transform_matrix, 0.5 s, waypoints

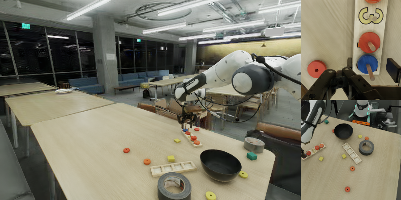R 680 -288 47, -2 2 -100, 56 83 0, 56. Camera 189 554 508, 69 -68 -26, -71 -71 -1
matrix: -0.831 0.556 -0.024 0.680 0.556 0.831 0.016 -0.288 0.028 0.000 -1.000 0.047; gripper: 0.056

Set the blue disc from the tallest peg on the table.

matrix: -0.815 0.580 -0.001 0.685 0.580 0.815 -0.001 -0.292 0.000 -0.001 -1.000 0.027
